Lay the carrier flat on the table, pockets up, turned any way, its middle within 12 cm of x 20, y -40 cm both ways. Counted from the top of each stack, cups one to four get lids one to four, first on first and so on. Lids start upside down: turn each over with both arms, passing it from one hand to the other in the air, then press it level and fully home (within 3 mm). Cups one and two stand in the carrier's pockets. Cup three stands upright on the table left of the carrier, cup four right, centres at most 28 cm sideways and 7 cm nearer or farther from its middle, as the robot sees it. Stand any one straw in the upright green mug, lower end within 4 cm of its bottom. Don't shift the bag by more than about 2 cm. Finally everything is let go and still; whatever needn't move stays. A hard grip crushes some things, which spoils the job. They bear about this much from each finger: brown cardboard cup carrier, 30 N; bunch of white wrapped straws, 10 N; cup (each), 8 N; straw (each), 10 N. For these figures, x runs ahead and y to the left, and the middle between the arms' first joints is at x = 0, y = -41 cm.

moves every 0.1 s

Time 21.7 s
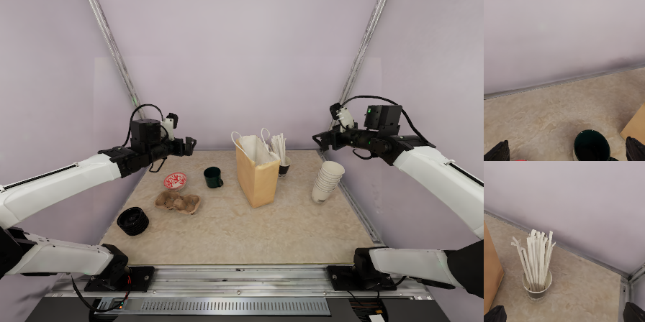C540 R577577386467534588590484540095 L439586388525533591597497474095

R494508511500500502460 L496510494495500501469
R487516521501501504460 L493520488490500503469
R482523531501501506460 L490529482486500504480
R479523536503502507460 L487532478484499504500
R480514538505503508466 L485532476484499503500
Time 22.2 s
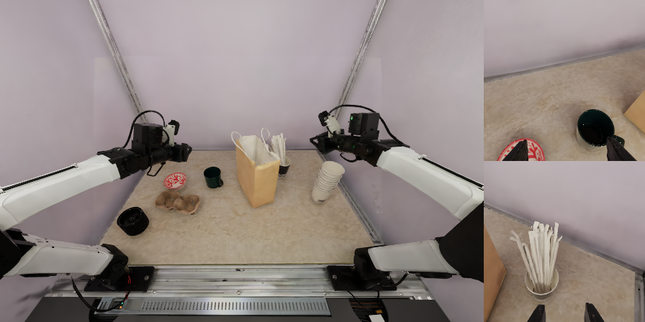C540 R573589394465539586590489542025 L437595385523546586597499475064

R481507538508504509484 L486530476484499503500
R481505539509504510500 L486531476483499503500
R480507539509503510500 L487532476482500503500
R480507538508503510500 L486532475482499502500
R480507538508503510500 L486533474482499502500
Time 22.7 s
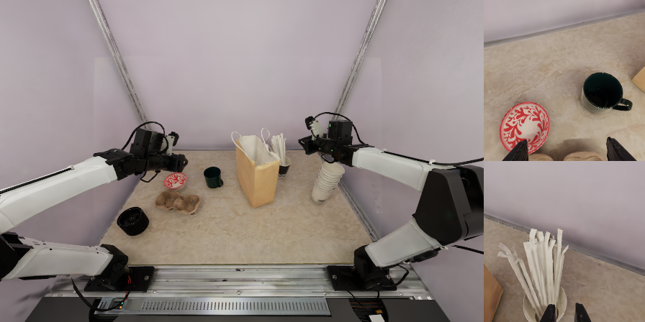C540 R565600407464535587592495540017 L432607378519563575597500475064

R479505538508503510500 L487533473482499502500
R479503538509504510500 L487531474483499503500
R480497542509503509500 L487531474483499503500
R480489546510503508500 L487532474483499503500
R481481548511503507500 L487533474482499503500
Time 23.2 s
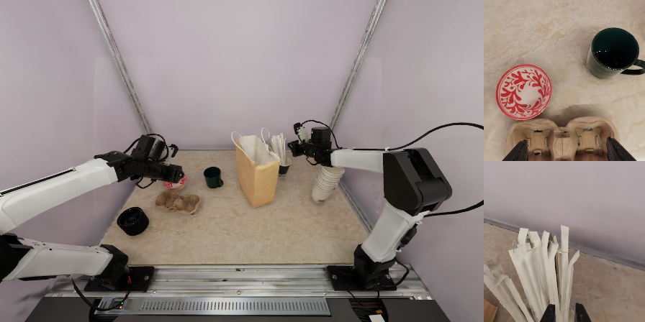C540 R558612420464534587593501538017 L427618370515578561597501476064

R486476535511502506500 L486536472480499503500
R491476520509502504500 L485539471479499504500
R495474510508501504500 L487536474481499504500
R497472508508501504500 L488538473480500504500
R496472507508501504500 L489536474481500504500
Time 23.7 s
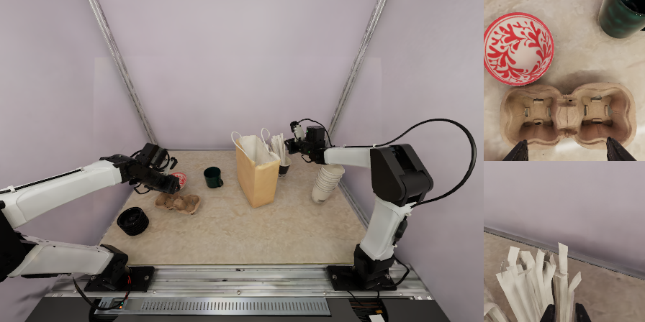C540 R556612426464532588593502537017 L423630362510589544597500477064

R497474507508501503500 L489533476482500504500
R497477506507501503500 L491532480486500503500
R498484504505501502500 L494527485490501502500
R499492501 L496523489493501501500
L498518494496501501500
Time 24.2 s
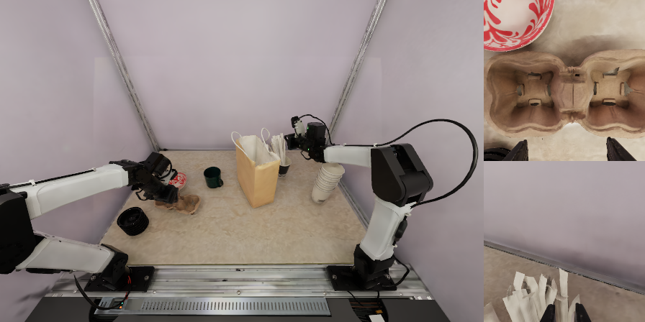C540 R555606427464525590593502536017 L419641356506595530598501478064

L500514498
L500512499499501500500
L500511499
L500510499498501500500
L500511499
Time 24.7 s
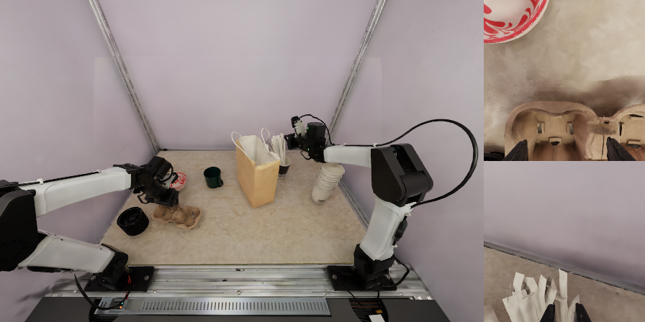C540 R555606428465525590593502536017 L419645356505596528598501478064

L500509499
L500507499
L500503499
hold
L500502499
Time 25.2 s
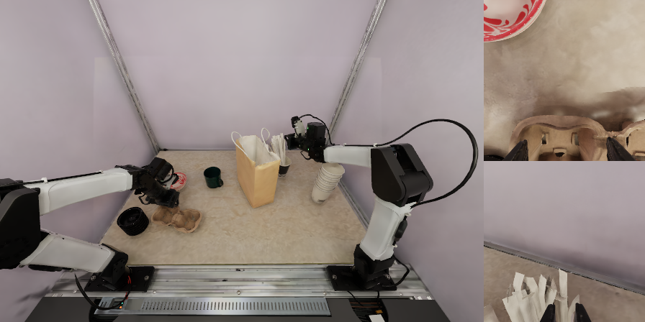C540 R555606428465525590593502536017 L419647356505596528598501478064

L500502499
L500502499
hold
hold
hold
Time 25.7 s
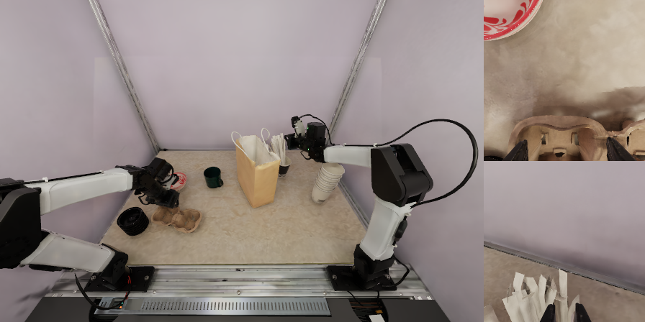C540 R555606428465525590593502536017 L419647355506596527597500477064

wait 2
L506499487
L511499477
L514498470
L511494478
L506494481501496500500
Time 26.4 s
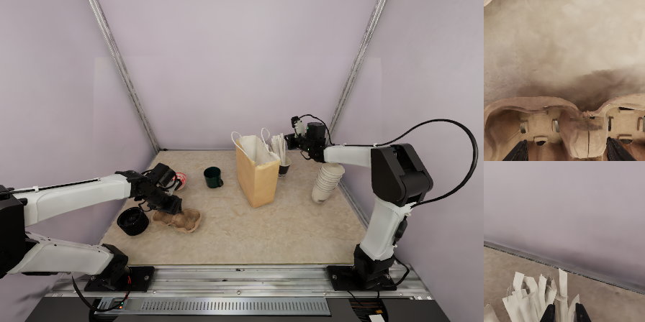C540 R555606427465525590593502536017 L424647348509596527596499473064

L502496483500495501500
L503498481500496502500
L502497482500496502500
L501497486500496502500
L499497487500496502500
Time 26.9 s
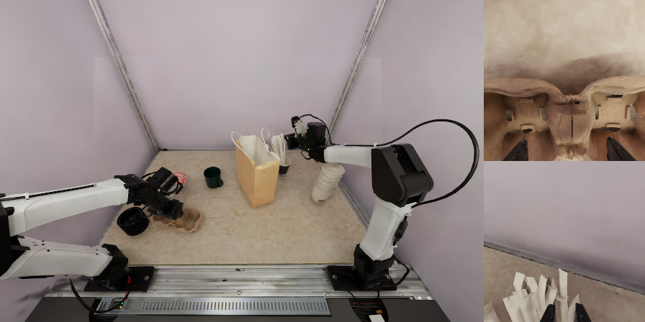C540 R556606427465525590593502536017 L427647343509596527596499473064

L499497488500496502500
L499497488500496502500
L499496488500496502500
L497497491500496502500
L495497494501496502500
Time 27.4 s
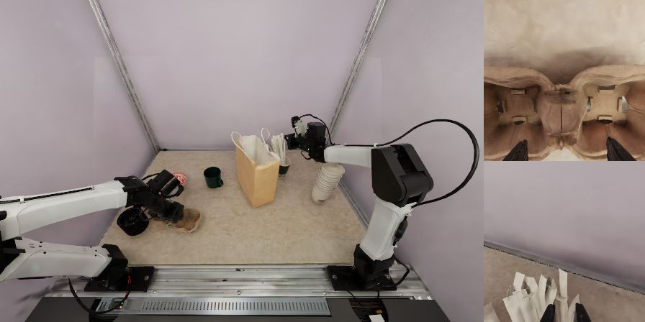C540 R556606427465525590593502536017 L428647340509596526597498474064

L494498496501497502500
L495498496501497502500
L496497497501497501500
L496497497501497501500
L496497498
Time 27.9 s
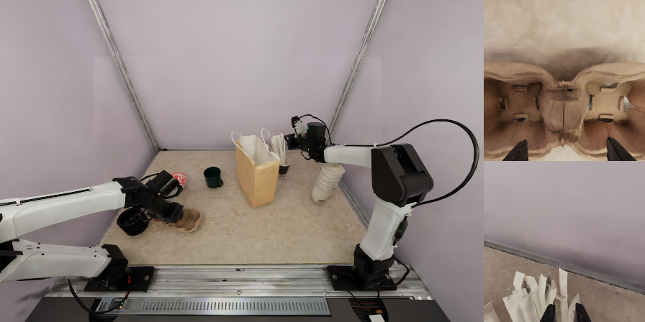C540 R556606427465525590593502536017 L428647340508596527597499476064

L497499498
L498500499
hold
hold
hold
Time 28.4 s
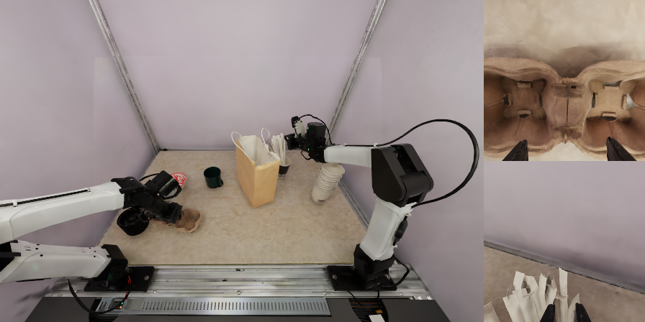C540 R556606427465525590593502536017 L427646339506596527597500477064

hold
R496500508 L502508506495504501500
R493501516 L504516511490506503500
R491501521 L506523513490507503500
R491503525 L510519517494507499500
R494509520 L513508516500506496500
